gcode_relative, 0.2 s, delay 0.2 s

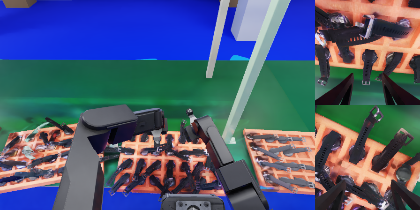R 580 -106 112, 34 10 -93, 39 -92 5, 71. L 583 70 119, 20 -4 -98, -4 100 -5, 45. Camera -8 48 917, 70 2 -71, 2 -100 -1

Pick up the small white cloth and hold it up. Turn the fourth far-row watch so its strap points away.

T1 G91 G1 X-35.6 Y-43.4 Z-6.5 A-6.3 B2.9 C20.6 S72.0
T2 G91 G1 X0.2 Y-14.9 Z-8.6 A0.1 B0.4 C0.1 S45.8
